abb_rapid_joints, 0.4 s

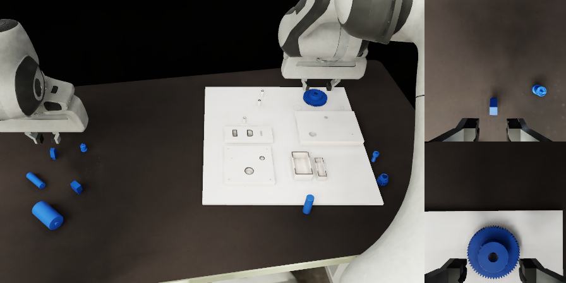R joints -6 46 -3 -95 3 141 41, 670 -351 52, 0 0 -100, -11 -99 0, 47. L joints 7 28 -1 -128 1 155 57, 539 310 65, 0 0 -100, -10 -99 0, 24. Camera -107 5 716, 68 -7 -73, -10 -99 0
T_ROB_R: MoveAbsJ [-6.1,46.0,-2.9,-95.2,3.4,141.2,40.9], vmax, fine, tool0;
T_ROB_R: g_MoveTo 47.3;
T_ROB_L: MoveAbsJ [7.0,27.7,-0.6,-127.9,0.9,155.4,56.6], vmax, fine, tool0;
T_ROB_L: g_MoveTo 23.8;

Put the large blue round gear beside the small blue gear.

T_ROB_R: MoveAbsJ [-6.3,48.7,-2.7,-94.0,3.5,142.8,40.8], vmax, fine, tool0;
T_ROB_L: g_MoveTo 25.9;
